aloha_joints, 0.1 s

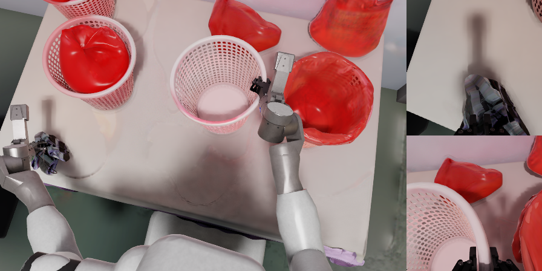R joints 25 2 -24 -75 36 43 -29, 611 -74 312, 73 14 -67, 4 -98 -17, 17. L joints 3 15 -42 -74 27 46 -35, 308 614 144, 38 27 -89, 34 -93 -14, 10. Camera 109 5 1355, 27 6 -96, 21 -98 0
[0.051, 0.258, -0.728, -1.292, 0.465, 0.801, -0.605, 0.14, 0.442, 0.034, -0.416, -1.308, 0.636, 0.759, -0.498, 0.25]

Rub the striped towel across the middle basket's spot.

[0.051, 0.259, -0.728, -1.292, 0.465, 0.800, -0.605, 0.00, 0.442, 0.034, -0.416, -1.308, 0.636, 0.759, -0.498, 0.00]
